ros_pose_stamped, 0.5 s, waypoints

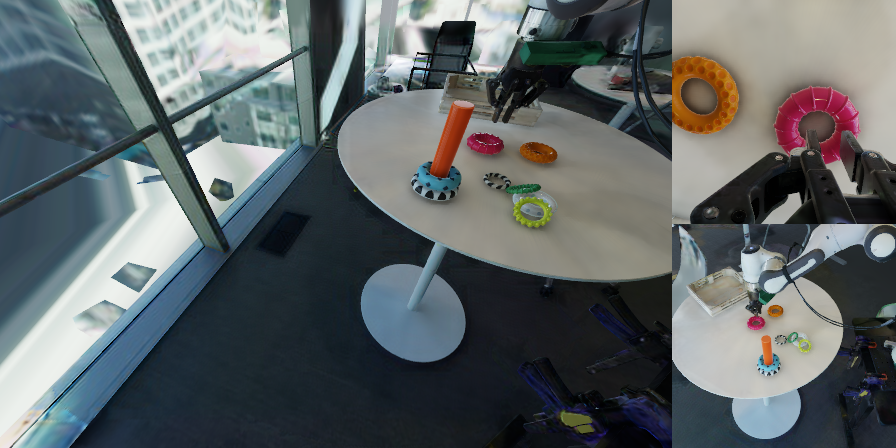R 689 -248 98, 1 -3 -100, 60 80 -2, 22. Camera 356 454 378, 59 -37 -72, -52 -85 1
pose: {position: {x: 0.6885, y: -0.2480, z: 0.0983}, orientation: {x: 0.318, y: 0.948, z: -0.013, w: 0.007}}
gripper: {position: 0.0223}

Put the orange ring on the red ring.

pose: {position: {x: 0.6296, y: -0.3324, z: 0.0832}, orientation: {x: 0.492, y: 0.871, z: 0.000, w: -0.002}}
gripper: {position: 0.0538}
